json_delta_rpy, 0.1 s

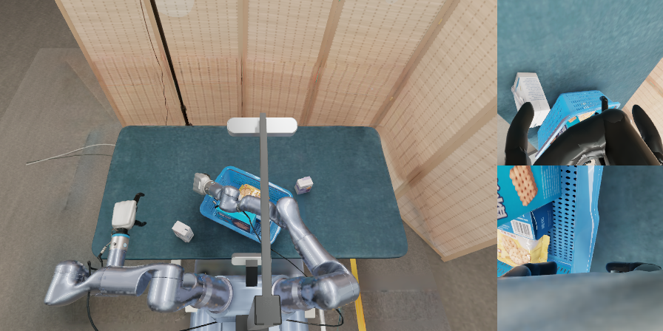R 452 176 100, 8 -40 -91, 31 88 -36, 52, tips -21 90 122, -34 133 136, -34 78 85, -47 79 69, -62 78 62. L 309 434 178, 44 -53 -73, 88 11 45, 99, tips 27 72 135, 37 157 132, 37 79 83, 48 81 66, 63 81 57. Camera -105 22 1256, 51 0 -86, 2 -100 2

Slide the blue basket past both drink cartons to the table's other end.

{"right": {"position": {"x": 1.1, "y": -1.8, "z": 28.1}, "grip": 0.58}, "left": {"position": {"x": 12.7, "y": -4.3, "z": 8.8}, "rotation": {"roll": 2.2, "pitch": -0.7, "yaw": -2.8}}}
